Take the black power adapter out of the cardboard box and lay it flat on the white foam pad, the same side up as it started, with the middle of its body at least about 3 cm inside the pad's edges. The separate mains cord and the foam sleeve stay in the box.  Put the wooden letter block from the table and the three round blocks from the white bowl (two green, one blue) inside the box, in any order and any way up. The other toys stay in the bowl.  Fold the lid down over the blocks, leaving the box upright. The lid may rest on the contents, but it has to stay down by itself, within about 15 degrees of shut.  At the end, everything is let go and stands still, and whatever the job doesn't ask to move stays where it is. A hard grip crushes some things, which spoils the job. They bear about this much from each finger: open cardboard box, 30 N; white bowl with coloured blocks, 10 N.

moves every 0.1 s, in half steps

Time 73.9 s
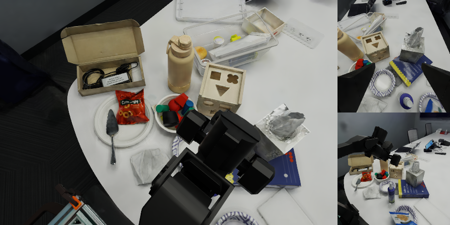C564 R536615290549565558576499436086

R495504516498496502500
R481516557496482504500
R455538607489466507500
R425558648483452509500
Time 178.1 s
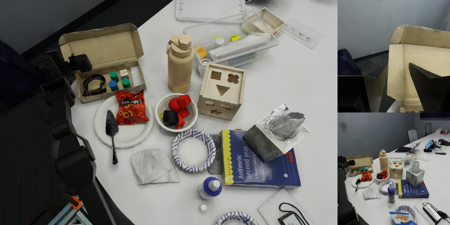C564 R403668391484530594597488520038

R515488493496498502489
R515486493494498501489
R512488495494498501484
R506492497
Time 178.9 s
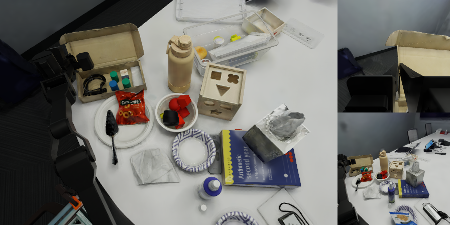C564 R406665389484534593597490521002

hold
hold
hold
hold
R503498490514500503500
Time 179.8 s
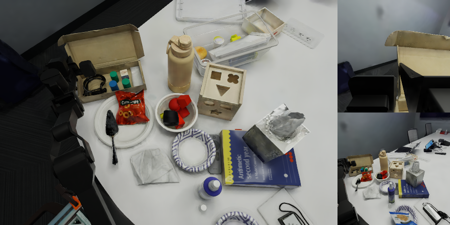C564 R407663385482507598598492519002

R506496472537500509500
R508498475537500509500
R508500475537500511500
R505498484522500506516
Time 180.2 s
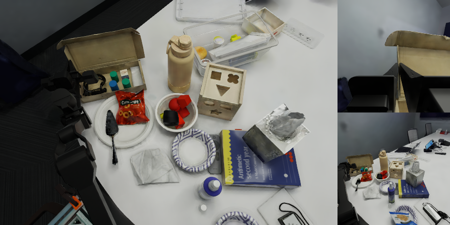C564 R409663380482482597598494517005

R501500494506500502516
R500500500500500500509
hold
hold
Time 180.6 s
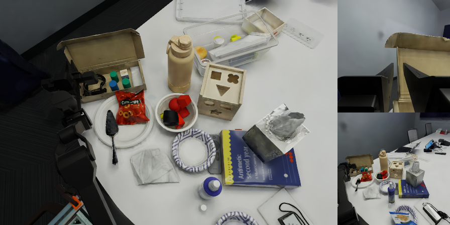C564 R409662380482480596598494517017

hold
hold
R488502499
R476502498
R476500498
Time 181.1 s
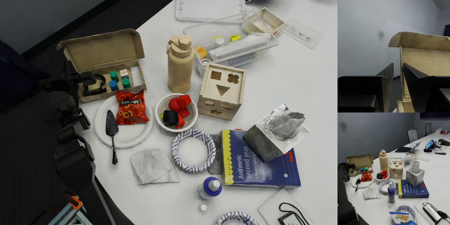C564 R406662380482480596598494517017

R478498498
R474500498
R478500498
R489496487
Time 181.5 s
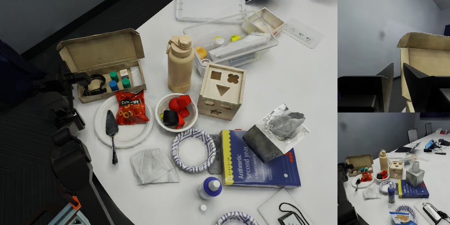C564 R402662379482480596598494517017

R500492480
R504492478
R504490480
R504484482500502496509
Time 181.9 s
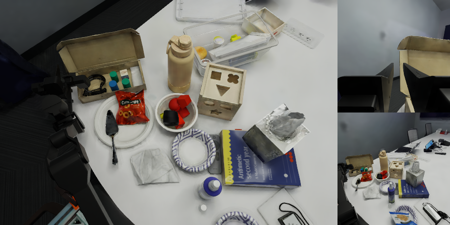C564 R402661375482480596598494517019

R503476484501504492509
R503472486503504488506
R503482490503502492500
R502482496501502490512
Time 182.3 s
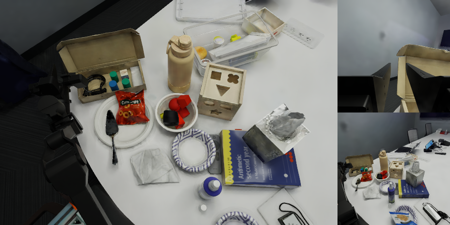C564 R403657373482480596598487515029

R502474498501502486512
R502468500503504484508
R500480500503502490500
R500492500
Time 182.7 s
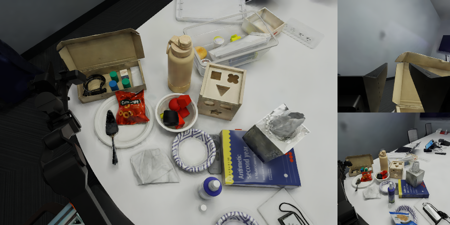C564 R403652373482480596597479514039

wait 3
R500496502500500498500
R497496508497502488500
R491496513494502475500
R488490521493500465500
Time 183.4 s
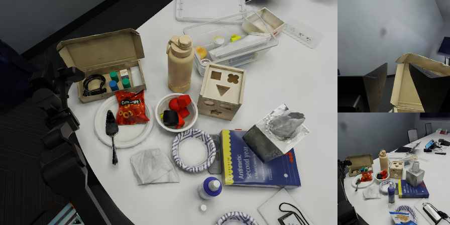C564 R402652374480485597594469514039

R486488525492500457500
R488484525492498449500
R488484523491496443500
R490484521489494441500
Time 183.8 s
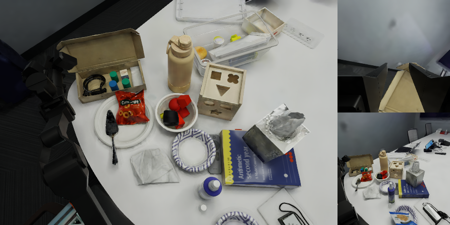C564 R399650379475497597580443519039

R493482517489494441500
R495480512491492441500
R498480506491488445500
R500482500490488449500
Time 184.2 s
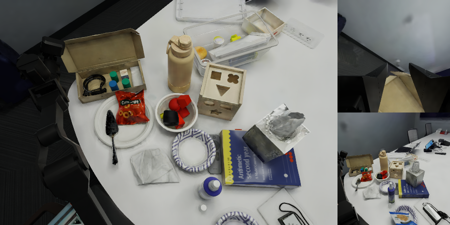C564 R398646381470517594546416530039

R504482498492488455500
R504484496495488463500
R502488494496490474500
R502494496497494484500
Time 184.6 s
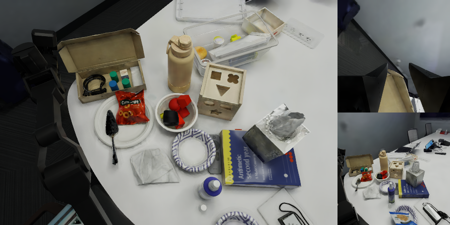C564 R399644381468528591524410536039

R502496498499498494500
hold
hold
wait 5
R515504507501500494500
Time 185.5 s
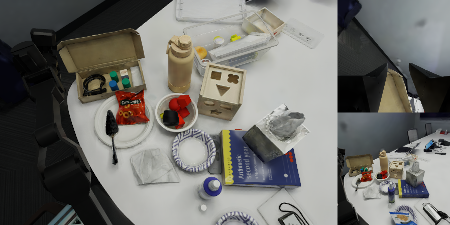C564 R399643380468529590522410537039

R552510524500498478500
R599520540499496462500
R625526547496494451500
R617526536496494455500
